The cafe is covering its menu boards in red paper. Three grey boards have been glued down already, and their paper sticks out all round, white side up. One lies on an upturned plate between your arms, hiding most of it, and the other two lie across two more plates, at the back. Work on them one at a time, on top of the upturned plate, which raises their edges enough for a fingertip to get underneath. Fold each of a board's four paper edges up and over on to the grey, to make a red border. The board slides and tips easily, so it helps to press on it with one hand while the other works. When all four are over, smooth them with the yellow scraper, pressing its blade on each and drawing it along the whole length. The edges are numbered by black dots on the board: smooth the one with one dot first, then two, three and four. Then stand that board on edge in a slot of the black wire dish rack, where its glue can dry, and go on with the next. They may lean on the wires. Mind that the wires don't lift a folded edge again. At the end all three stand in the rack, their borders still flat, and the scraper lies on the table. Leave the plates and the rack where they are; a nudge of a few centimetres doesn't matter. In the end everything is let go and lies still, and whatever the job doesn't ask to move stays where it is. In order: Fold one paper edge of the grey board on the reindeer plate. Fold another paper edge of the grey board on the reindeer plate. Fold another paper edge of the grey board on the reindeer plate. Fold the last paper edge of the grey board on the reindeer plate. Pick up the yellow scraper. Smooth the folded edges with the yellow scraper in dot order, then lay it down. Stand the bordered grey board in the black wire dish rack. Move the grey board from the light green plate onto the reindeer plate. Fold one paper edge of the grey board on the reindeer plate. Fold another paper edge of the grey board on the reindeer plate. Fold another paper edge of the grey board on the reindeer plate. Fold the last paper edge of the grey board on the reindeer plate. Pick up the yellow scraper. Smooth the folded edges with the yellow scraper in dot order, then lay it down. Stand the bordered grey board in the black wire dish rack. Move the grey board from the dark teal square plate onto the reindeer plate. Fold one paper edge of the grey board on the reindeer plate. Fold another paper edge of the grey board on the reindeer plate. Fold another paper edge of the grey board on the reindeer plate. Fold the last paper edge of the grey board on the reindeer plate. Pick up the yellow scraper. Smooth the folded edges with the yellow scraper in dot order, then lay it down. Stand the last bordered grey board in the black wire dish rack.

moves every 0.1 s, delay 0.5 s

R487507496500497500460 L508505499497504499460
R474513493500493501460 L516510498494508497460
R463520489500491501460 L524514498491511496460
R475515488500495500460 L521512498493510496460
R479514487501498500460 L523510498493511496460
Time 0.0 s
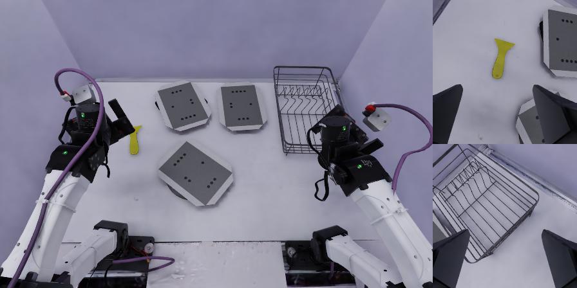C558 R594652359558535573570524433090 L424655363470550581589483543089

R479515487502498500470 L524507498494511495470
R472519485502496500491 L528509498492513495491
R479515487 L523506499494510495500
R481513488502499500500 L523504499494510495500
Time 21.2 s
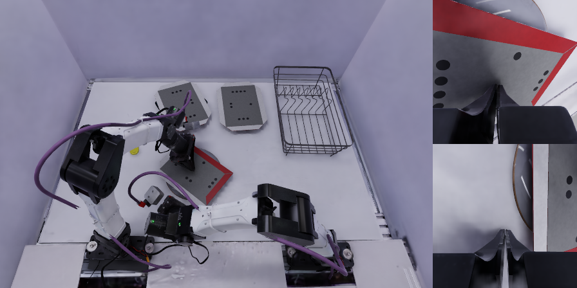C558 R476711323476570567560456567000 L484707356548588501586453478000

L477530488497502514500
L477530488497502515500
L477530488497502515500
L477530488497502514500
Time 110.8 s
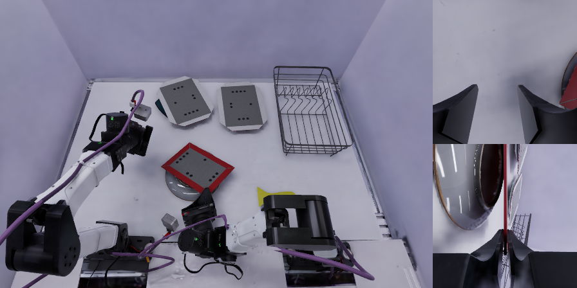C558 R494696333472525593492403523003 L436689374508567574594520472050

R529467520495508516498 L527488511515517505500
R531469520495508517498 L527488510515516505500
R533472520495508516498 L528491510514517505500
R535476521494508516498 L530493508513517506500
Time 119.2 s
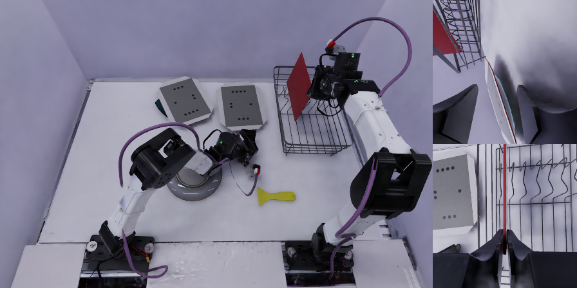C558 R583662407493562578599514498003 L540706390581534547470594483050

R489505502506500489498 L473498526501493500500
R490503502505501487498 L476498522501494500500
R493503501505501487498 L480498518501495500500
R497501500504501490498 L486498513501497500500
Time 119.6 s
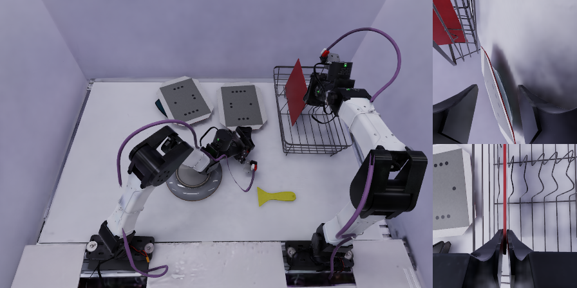C558 R581669407494562578599512498003 L533707396578535551471594481050

R497502500503501491498 L488498511
R497502500503500492498 L489498510501498500500
R496503499502501492498 L488498511
R497505499502500492498 L488498511501498500500
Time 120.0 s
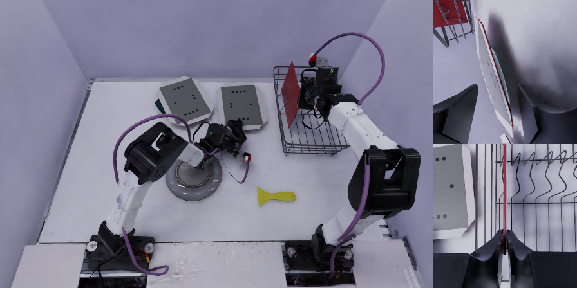C558 R577672408499561579600503499003 L526707402575535556472594479050

R496506499501500492498 L488498510501498500500
R496508499501500492498 L489498509
R496508499501500493498 L490498508501498500500
R497509499501500495498 L492498507
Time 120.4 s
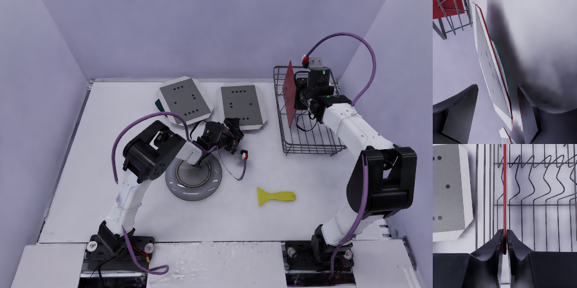C558 R575672408503559580600497499003 L524707404573535558472594478050

R499509499500500496498 L494498505
R499508499 L495498504
R500508499 L495498504
R500508499 L495498504
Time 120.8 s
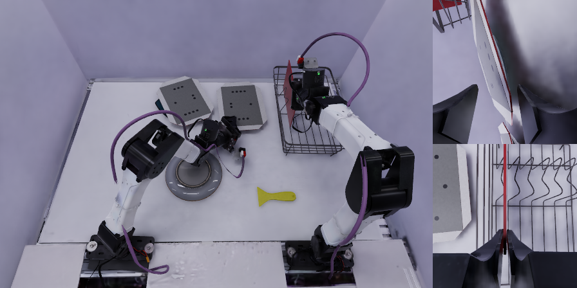C558 R574672408506558581600491499003 L521707407572535560473594478050

R500508499 L495498504
R500506499 L496498504
R500504500 L497498503
hold
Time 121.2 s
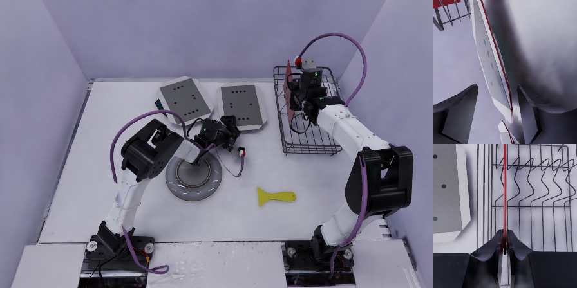C558 R574672408507558581599489499003 L521707407572535560473594478050

hold
L501498499
L502498499
L501499499
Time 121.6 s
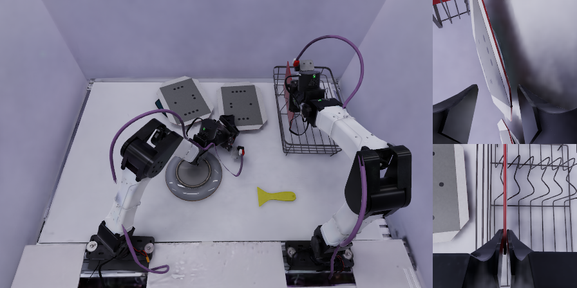C558 R573673408508558581599488499003 L520707408571535561473594477050

L501499499
L501499499
L501499499
L502499499
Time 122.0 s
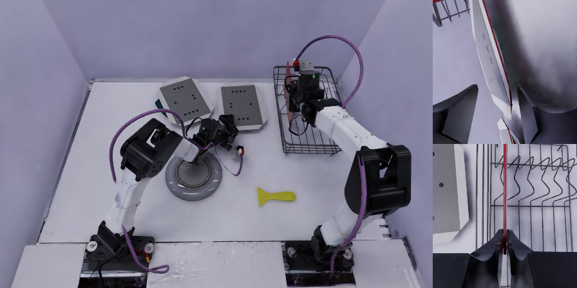C558 R573673408508558581599488499003 L519707408571535561473594477050

L501499499
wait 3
R501501499500500500524 L501499499500501499460
R501501499500500500524 L501499499500501500460
R500501498499500500521 L501495499500501500462
R500502497 L500492500500500500489
R500496491 L500486499499500500490
R499490485 L499483498497500501492
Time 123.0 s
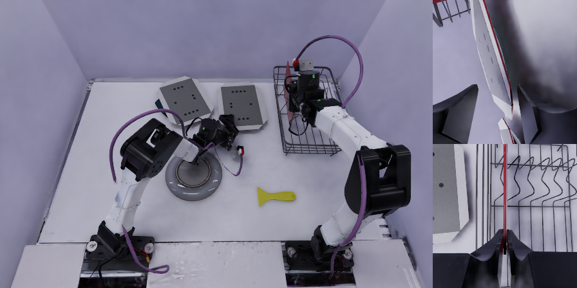C558 R573673408508557582599487499006 L519706408571535561473594478038

R498481475 L498475498497500502493
R497471466 L497473497495499503495
R497458467 L494471491493498504500
R498453472500500501500 L495462486494497503500
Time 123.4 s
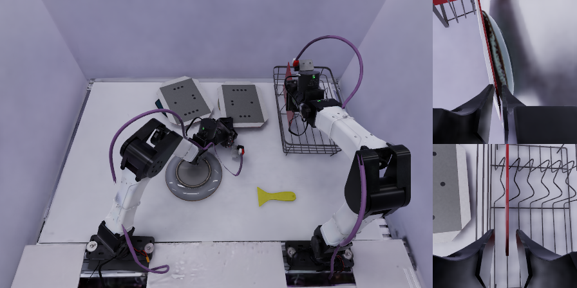C558 R573673409508557582599487499026 L520703408572531561475595481008

R499468474496495501500 L493463476496491502500
R498480473494490500500 L491466467499485500498
R496490470493486500500 L491474461500482498498
R495495468493483500500 L489482459500480498498
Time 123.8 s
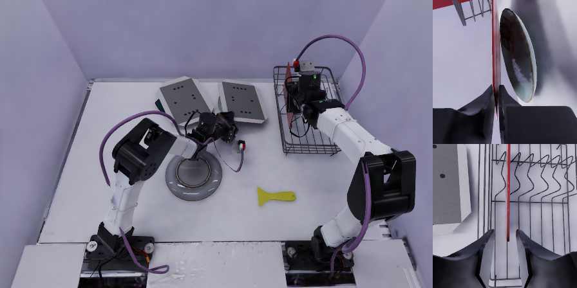C558 R572668403507557582599487500026 L520694408573530561475595482003

R496500467493483501500 L484483463500478497498
R496507464492482501500 L480481465501475497498
R496508471492486501500 L481479478502479496498
R495507471492485501500 L481479477502478495498
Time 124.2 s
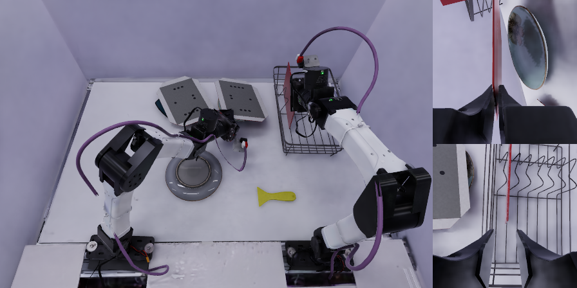C558 R571661397503559581599486507026 L520684399569533565474594479003

R495506471493484501500 L479483473501477496498
R495508466492483501500 L476486465499475497498
R496506470494486501500 L479488472499479497498
R494505470494485501500 L478489471500479497498
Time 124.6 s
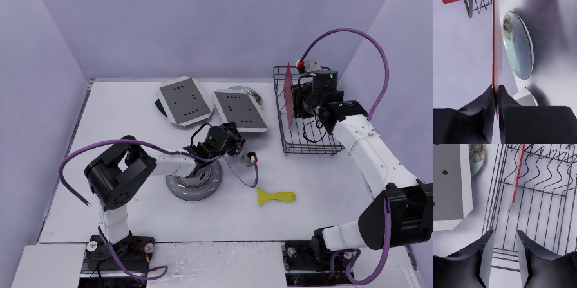C558 R571661389492563577597486521026 L521682385559535573476594475003

R494506469493484501500 L473493470500477497498
R494509465491483501500 L469497464499474499498
R495507470493486502500 L473497471499478499498
R494507467492485502500 L472498470500478499498
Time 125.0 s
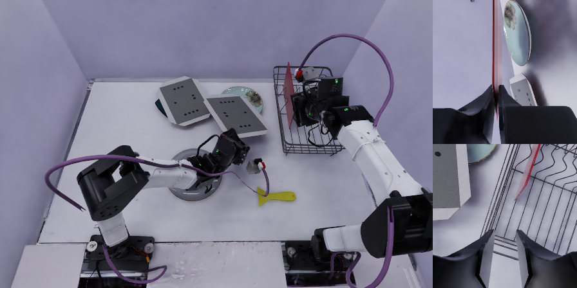C558 R570664383483567572593487534026 L520678374550534580482594472003

R493508465492483502500 L468498471501476499498
R493509462491482502500 L466497468502473499498
R492511457490479502500 L465497463504473499498
R491512453489477502500 L466496462505474499498
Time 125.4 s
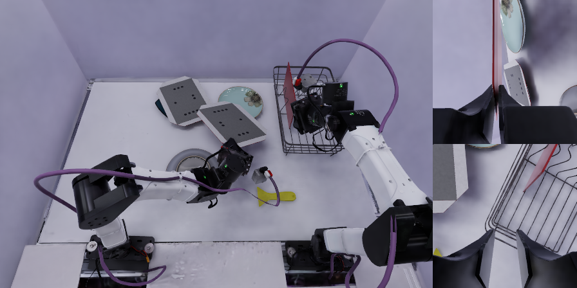C558 R569665377474570567587487547026 L518678363539535585487594468003

R491510458490480502500 L466496473506477500498
R490511454489479503500 L463501477509477502498
R489512450488477503500 L461506477511478504498
R491509458490481503500 L462508477513480506498
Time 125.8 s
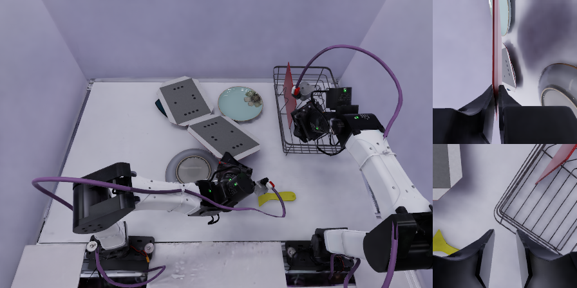C558 R568667370466574559580489559026 L514681352526537589491593463003

R492505468492487504500 L462506477515483507498
R493501478494493504500 L464500481518485507498
R495500483495496505500 L466495485520487507498
R495500485495498505500 L469493489521490507498
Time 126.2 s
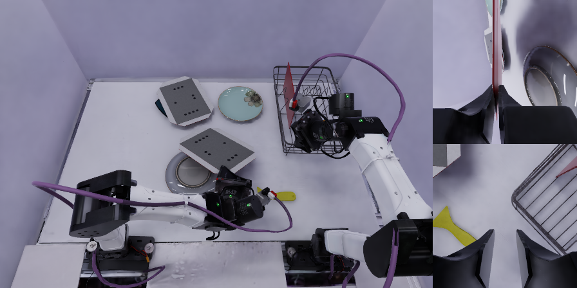C558 R567671361458578546567492574026 L509682343514537592501593462003

R495499485496498505500 L472491491521493507498
R496499487496499504500 L477494496519496507498
R497499490497499503500 L484496499517499507498
R498500495 L490495502515502507498
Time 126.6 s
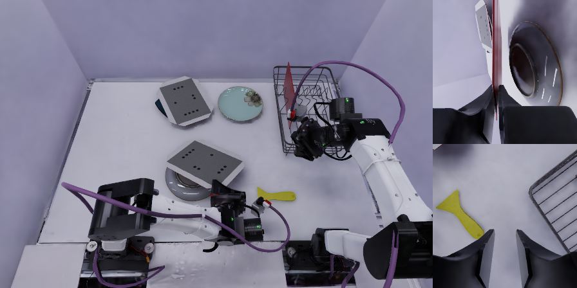C558 R567672357455580540559494580026 L503690334500535594505594465003

L495494504513503507498
L497496504511504508498
L498497503510504508498
R501501502 L498498503509504508498
